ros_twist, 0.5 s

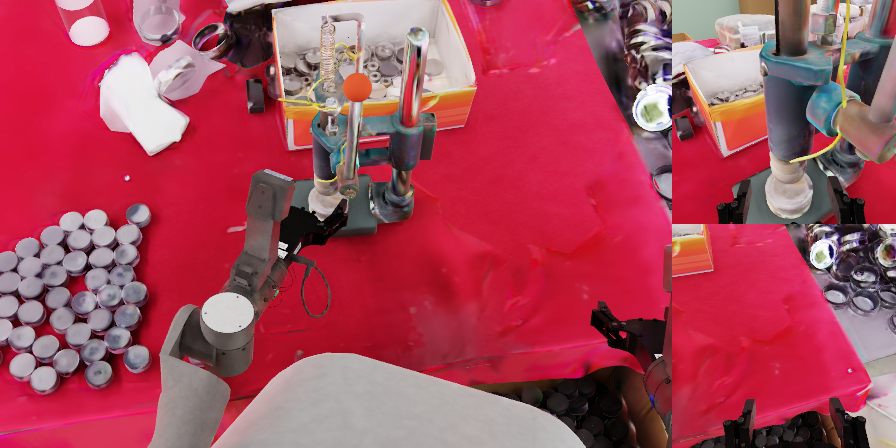R 464 -243 147, 79 9 -61, 13 -99 2, 70. L 574 173 96, 95 -20 -24, -20 -98 1, 70. Camera -29 6 994, 53 12 -84, 22 -97 0

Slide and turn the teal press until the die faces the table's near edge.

right_twist: {linear: {x: 0.000, y: 0.000, z: 0.000}, angular: {x: 0.00, y: 0.00, z: 0.00}}
right_gripper: {position: 0.070}
left_twist: {linear: {x: 0.080, y: -0.019, z: -0.021}, angular: {x: 0.00, y: 0.00, z: 0.00}}
left_gripper: {position: 0.070}
